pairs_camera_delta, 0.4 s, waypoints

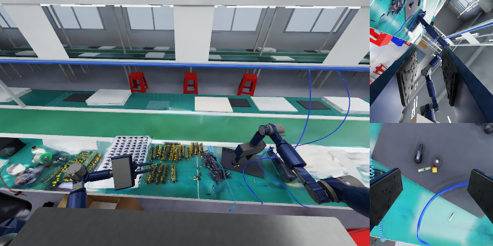R 382 239 838, -1 67 74, 97 -17 16, 73. L -175 225 645, 97 -11 21, -10 -99 -3, 26. Base. Camera 829, 1 -75 -66

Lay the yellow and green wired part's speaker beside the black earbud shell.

R: position x=+0 y=-3 z=-9 rotation rx=+0.0 ry=+0.1 rz=-0.2 grip=+6 | L: position x=+0 y=+0 z=+0 rotation rx=+0.1 ry=+0.0 rz=+0.0 grip=-1 | base forward=+0 left=+0 turn_left=+0.0
